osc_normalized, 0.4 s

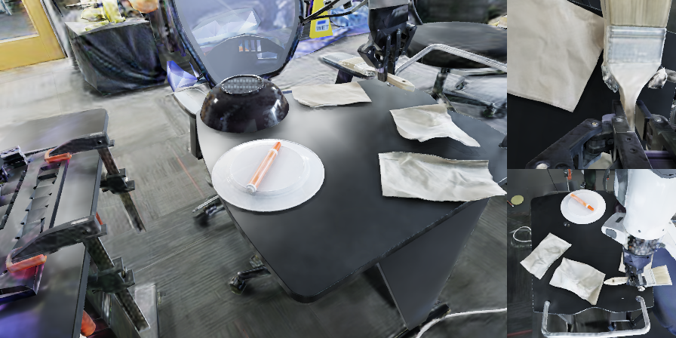R 796 154 52, 20 3 -98, 96 17 20, 17. Camera 335 -415 350, 19 76 -63, 95 -30 -7

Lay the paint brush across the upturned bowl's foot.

[-0.046, 0.007, 0.020, 0.000, 0.000, 0.000, 1.00]
